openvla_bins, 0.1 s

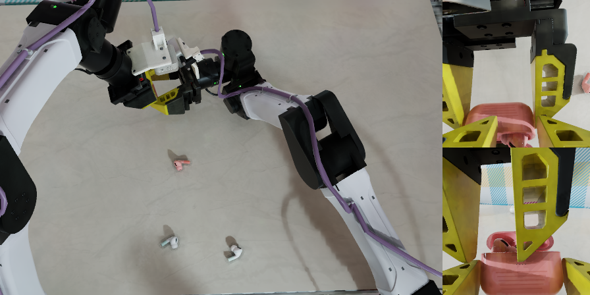R -138 -113 821, -94 31 -17, -35 -83 44, 60. L -138 -109 790, 41 26 87, 30 87 -40, 29. Camera 795, -1 -42 -91

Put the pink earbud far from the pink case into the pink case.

127 128 128 128 128 128 126 122 127 120 127 127 128 78
